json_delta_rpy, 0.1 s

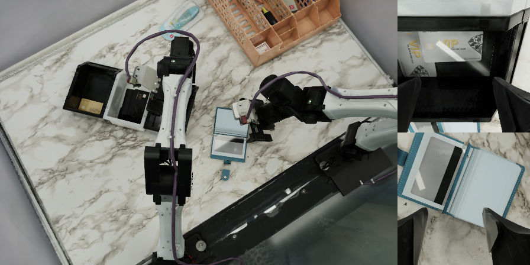R 213 -73 49, 23 71 -67, 95 -31 0, 69. L 383 62 69, 22 22 -95, 70 -71 0, 87. Camera 49 195 1062, 22 -14 -97, -53 -85 0

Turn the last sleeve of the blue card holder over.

{"right": {"position": {"x": -1.3, "y": -0.3, "z": -1.6}, "rotation": {"roll": -0.3, "pitch": 0.1, "yaw": 0.0}}, "left": {"position": {"x": -3.3, "y": 1.0, "z": 14.3}, "rotation": {"roll": 0.1, "pitch": 0.2, "yaw": 0.0}, "grip": 0.52}}
